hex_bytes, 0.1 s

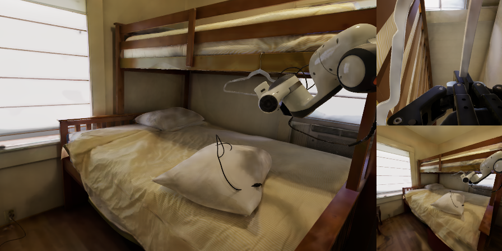R 453 77 1162, 40 -1 92, -3 100 3, 7. Camera 538, 1 21 98, 100 -6 0

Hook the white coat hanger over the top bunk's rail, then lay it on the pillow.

7DE7C3796787803823FFF
